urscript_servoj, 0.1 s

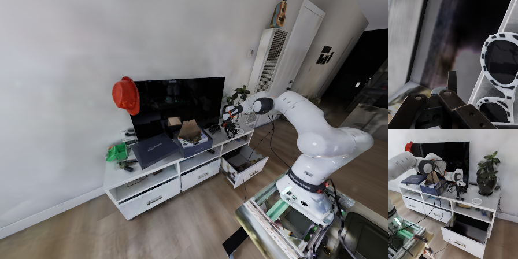R joints -19 70 3 -63 -13 120 64, 644 -230 522, -26 -5 -97, 93 28 -26, 66. Camera -24 638 1242, 73 -42 -54, -49 -87 2
servoj([-0.3358, 1.2131, 0.0495, -1.0959, -0.2272, 2.0863, 1.1150])
rq_move(64)

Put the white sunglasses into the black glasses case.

servoj([-0.3273, 1.2371, 0.0416, -1.0600, -0.2340, 2.0971, 1.1259])
rq_move(65)
